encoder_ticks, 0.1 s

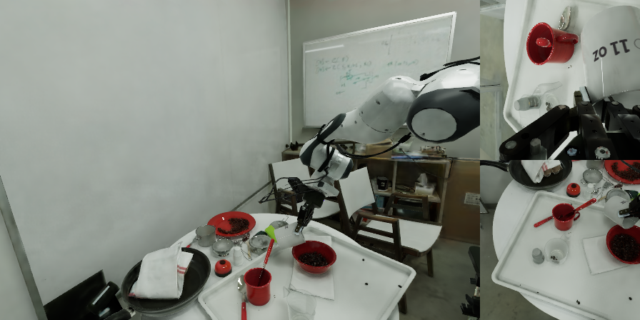R joints -9 65 -26 -76 72 106 115, 666 -176 171, 20 66 -72, 7 -75 -66, 8. Camera 396 561 647, 55 -80 -24, -83 -55 -6
1944,2786,1749,1184,2872,3254,3359,8

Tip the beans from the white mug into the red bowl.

1945,2789,1749,1187,2869,3254,3361,0
